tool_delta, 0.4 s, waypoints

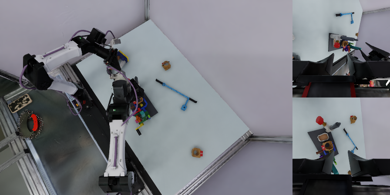R -49 726 229, 23 69 68, 83 -51 23, 50. L -170 766 389, 79 56 -23, 44 -79 -42, 48. Camera 955, 0 97 26, 100 0 0

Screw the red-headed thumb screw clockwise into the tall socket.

R394565502507488555501 L478491518498510426501
